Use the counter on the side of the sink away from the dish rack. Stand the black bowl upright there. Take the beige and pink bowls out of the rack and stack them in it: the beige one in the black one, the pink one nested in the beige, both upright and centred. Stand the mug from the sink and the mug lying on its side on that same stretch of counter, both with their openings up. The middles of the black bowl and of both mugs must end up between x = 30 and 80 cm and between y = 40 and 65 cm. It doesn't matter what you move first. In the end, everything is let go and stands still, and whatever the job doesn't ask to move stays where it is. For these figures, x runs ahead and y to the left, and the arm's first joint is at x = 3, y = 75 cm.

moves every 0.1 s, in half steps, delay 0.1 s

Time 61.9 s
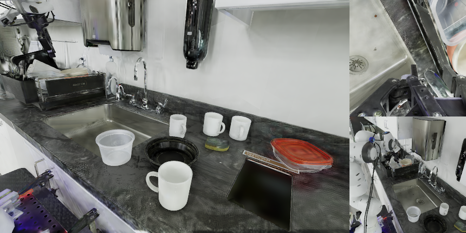C521 R357520460504592538452468582038e390442322

R502502490
R500500496
hold
R497500503
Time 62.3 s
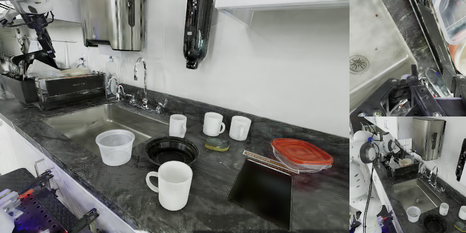C521 R358520458504592539453467582038e390442320

R496502505
R498502505
R498502505
R498502505
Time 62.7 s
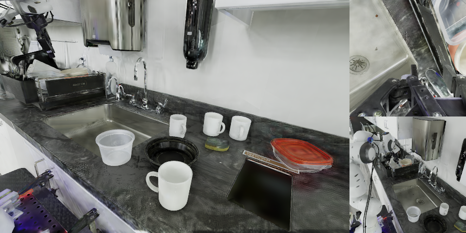C521 R358520458504592539453467582038e390442320

R498502505
R498502505
R498502505
R496508529496500498486
R492516553495502498486
R490524581493502497488
R489530598492502494500
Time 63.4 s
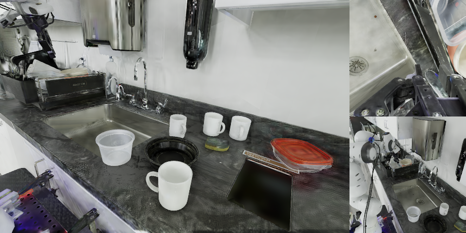C521 R357521462503592538453467582024e390443325

R493532604491502491500
R494530607489504491500
R494528607487504490500
R492524606487504490500
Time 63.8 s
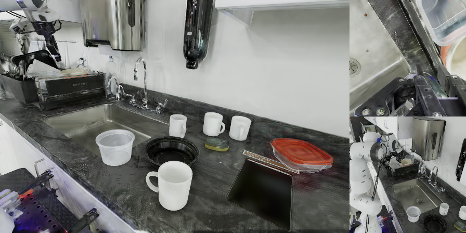C521 R355526474504593535454470584024e389447338

R490528605489502491500
R489532604490502489500
R490536601490502489500
R494546587491502490500
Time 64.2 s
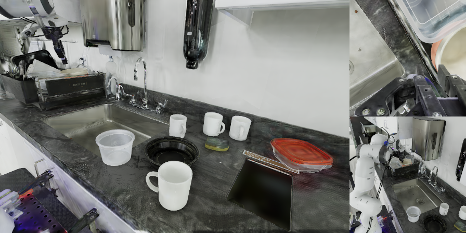C521 R354531487506595531454475585024e388455353

R499550572493502490500
R504546554496502489500
R507540538496502489500
R508530526498500490500
